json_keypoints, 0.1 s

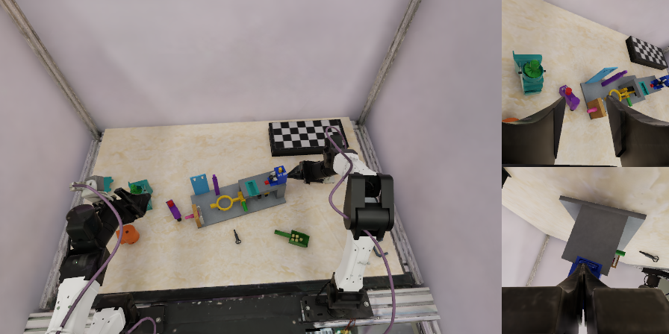R 422 -214 100, 28 60 -75, -94 -1 -35, 0. L 292 260 234, 94 -22 -26, -8 -88 47, 58. Camera -131 -43 983, 56 -3 -83, -6 -100 0
{"right": {"points": [388.5, -285.8, 190.3, 431.1, -214.2, 103.3, 412.4, -214.4, 96.3]}, "left": {"points": [179.4, 286.9, 265.8, 289.0, 225.9, 252.9, 295.1, 294.4, 216.0]}}

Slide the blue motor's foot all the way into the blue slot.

{"right": {"points": [383.7, -277.9, 198.1, 428.8, -205.8, 112.9, 410.3, -205.9, 105.3]}, "left": {"points": [179.3, 287.0, 265.6, 289.0, 225.8, 252.7, 295.0, 294.5, 215.7]}}
